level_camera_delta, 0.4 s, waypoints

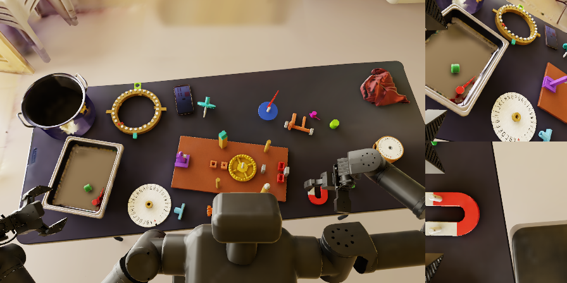R 421 1295 324, 0 100 2, -100 0 8, 108. L -555 1110 237, 27 81 52, 41 40 -82, 108. Camera 1351, -2 92 39, 100 2 0

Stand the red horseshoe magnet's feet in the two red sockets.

R500548500500501500500 L500500500
